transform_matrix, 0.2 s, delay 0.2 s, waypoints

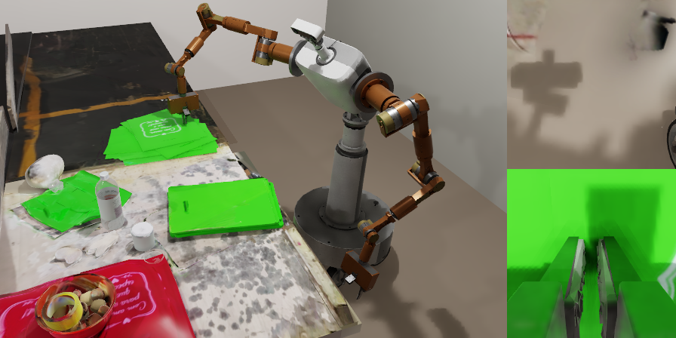R 594 -670 21, 1 -1 -100, 99 -11 1, 5. L 379 444 -368, 24 -3 -97, 1 -100 3, 84. Base. Camera 1444 1295 1129, -46 -69 -56, -84 55 0
right matrix: 0.111 0.994 0.006 0.594 0.994 -0.111 -0.007 -0.670 -0.007 0.007 -1.000 0.021; gripper: 0.005
left matrix: 0.971 0.005 0.237 0.379 0.012 -1.000 -0.026 0.444 0.237 0.028 -0.971 -0.368; gripper: 0.084
base: 0.000 0.000 0.000

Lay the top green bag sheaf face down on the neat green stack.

right matrix: 0.112 0.994 0.006 0.594 0.994 -0.112 -0.005 -0.669 -0.005 0.007 -1.000 0.017; gripper: 0.004
left matrix: 0.971 0.004 0.240 0.379 0.011 -1.000 -0.028 0.444 0.240 0.030 -0.970 -0.368
